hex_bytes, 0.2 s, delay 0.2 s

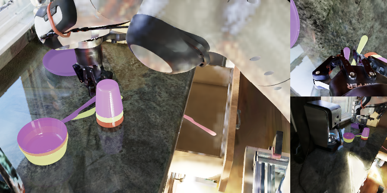R -145 660 852, 8 100 -6, 80 -10 -59, 34. Camera 883, 0 62 79, 100 0 0

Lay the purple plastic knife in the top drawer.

7F77FA7F58008008009FE
